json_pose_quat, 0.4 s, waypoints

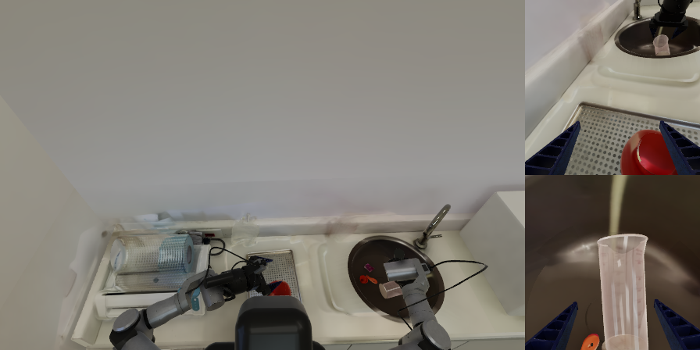R 410 -614 -40, 24 -42 -88, -96 -21 -16, 84. L 395 -46 137, 39 -84 -38, -92 -36 -13, 89. Camera -86 -21 1191, 69 1 -72, -2 -100 -3
{"right": {"position": [0.410, -0.614, -0.040], "rotation": [0.086, 0.742, -0.622, 0.234], "gripper": 0.084}, "left": {"position": [0.395, -0.046, 0.137], "rotation": [0.268, 0.666, -0.496, 0.489], "gripper": 0.089}}

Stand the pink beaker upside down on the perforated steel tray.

{"right": {"position": [0.407, -0.631, -0.057], "rotation": [0.116, 0.736, -0.620, 0.247], "gripper": 0.085}, "left": {"position": [0.397, -0.049, 0.149], "rotation": [0.287, 0.647, -0.457, 0.540], "gripper": 0.088}}
